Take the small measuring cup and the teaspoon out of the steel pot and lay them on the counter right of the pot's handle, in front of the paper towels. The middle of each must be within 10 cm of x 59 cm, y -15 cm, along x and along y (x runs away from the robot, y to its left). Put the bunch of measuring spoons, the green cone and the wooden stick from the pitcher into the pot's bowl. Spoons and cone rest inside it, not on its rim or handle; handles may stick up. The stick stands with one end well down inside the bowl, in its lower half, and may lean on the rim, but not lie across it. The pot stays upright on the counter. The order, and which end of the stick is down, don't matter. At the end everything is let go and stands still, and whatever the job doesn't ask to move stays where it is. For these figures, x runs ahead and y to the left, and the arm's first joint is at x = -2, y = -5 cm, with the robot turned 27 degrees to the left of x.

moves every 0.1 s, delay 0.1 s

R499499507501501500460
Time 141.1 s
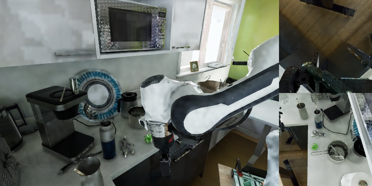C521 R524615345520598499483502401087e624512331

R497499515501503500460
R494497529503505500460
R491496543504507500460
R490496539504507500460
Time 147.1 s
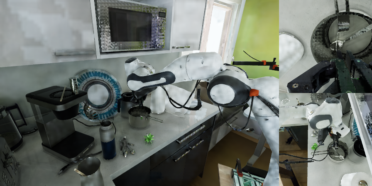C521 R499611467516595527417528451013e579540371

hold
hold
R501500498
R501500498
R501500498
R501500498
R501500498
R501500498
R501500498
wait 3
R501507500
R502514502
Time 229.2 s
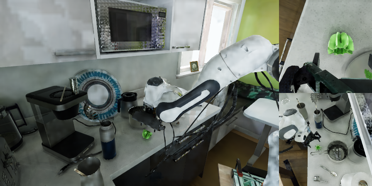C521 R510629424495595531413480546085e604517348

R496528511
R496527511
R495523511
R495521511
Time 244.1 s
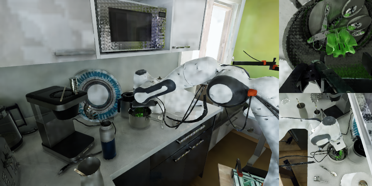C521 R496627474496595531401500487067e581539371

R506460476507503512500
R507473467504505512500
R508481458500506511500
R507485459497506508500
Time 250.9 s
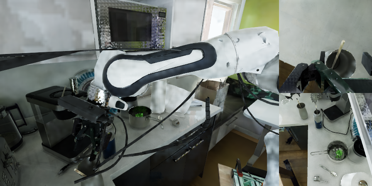C521 R452589334471590468413489548067e590522340

hold
hold
R502499500
R502500500
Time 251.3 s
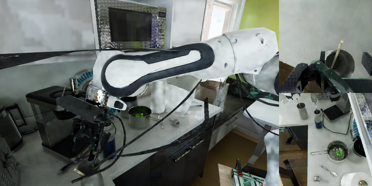C521 R451589334471590468413489549067e589522340

R502500500
R502500500
R502500500
R502500500
R502500500
R502500500
R502500500
R502500500
R502500500
R502500500
R502500500
R501506499500500500469
R499512498500501500469
R496521496500502500471
R492526495500502501481
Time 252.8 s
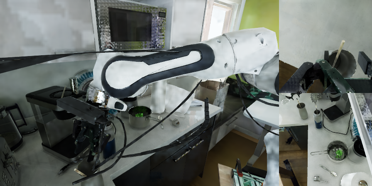C521 R452591334472590468413490548050e589522340

R490522496500502501490
R488521495
R486519496
R486517496500502502500
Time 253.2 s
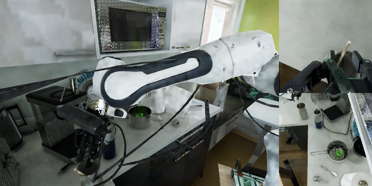C521 R452596332473591468413491549035e588523340

R486515497500502502500
R487513497
R488512497
R488512497
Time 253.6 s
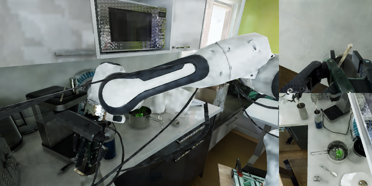C521 R450600331472591469413490549035e586524340

R488512497
R488511497
R489509498
R490507499
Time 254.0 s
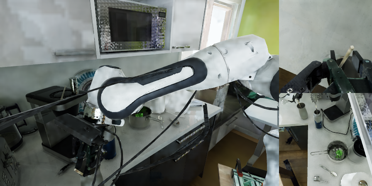C521 R449602330472591469413490549035e585524340

R490505499
R491504499
R491503499
R491503499
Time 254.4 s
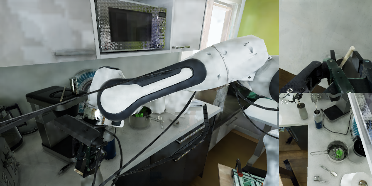C521 R449603330472591469413490549035e585525339

R492504499
R494503499
R496501499
R497499499
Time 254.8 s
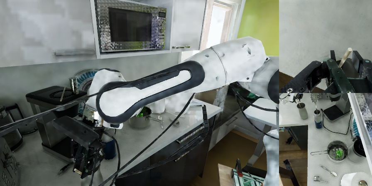C521 R447604330471591469414489550035e584525339

R498497499
R499497500
R499498501
R499499501
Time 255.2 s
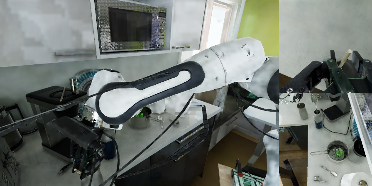C521 R447604330470590469414489550035e584525339

hold
hold
hold
hold
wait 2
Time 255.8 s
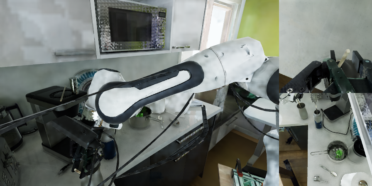C521 R447604330470590469414489550035e584525340

hold
hold
R501499500500500500464
R502499500500500500464
R502499500500500500467
